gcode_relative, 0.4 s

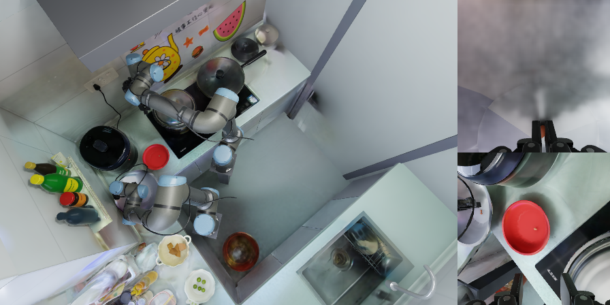R 483 -332 349, -6 47 -88, 11 -87 -47, 40. L 500 133 19, -1 0 -100, 37 -93 0, 7. Camera -124 130 1582, 6 -26 -96, -97 -24 0

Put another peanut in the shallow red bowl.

T1 G91 G1 X0.0 Y0.0 Z0.0 A0.0 B0.0 C0.0 S40.3
T2 G91 G1 X-4.3 Y-6.6 Z38.7 A0.0 B0.2 C-3.3 S5.9
